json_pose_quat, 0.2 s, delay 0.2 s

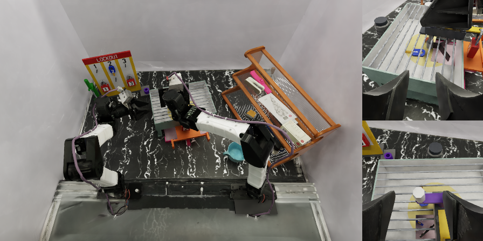R 389 58 230, 95 18 -27, 19 -98 0, 74. L 348 182 194, 44 -89 -4, -90 -44 2, 40. Camera -192 2 962, 51 2 -86, 1 -100 -2
{"right": {"position": [0.389, 0.058, 0.230], "rotation": [0.056, -0.793, -0.074, -0.602], "gripper": 0.074}, "left": {"position": [0.348, 0.182, 0.194], "rotation": [0.369, 0.617, -0.376, 0.585], "gripper": 0.040}}

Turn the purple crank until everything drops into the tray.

{"right": {"rotation": [0.057, -0.793, -0.074, -0.602], "gripper": 0.033}, "left": {"position": [0.348, 0.182, 0.193]}}
